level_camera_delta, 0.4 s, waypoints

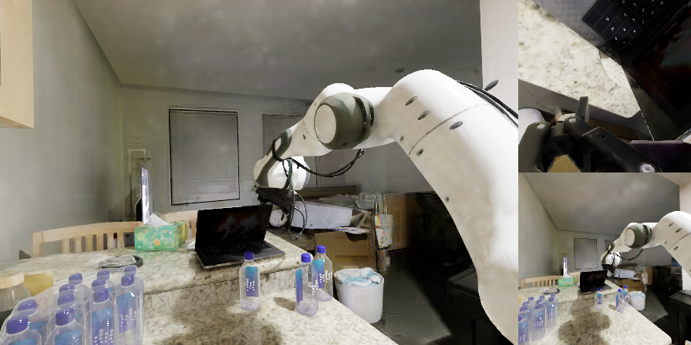R 50 171 1064, -21 81 55, -85 -42 30, 89. Camera 439, 0 -1 100, 100 3 0

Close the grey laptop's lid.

R527535461490466475500
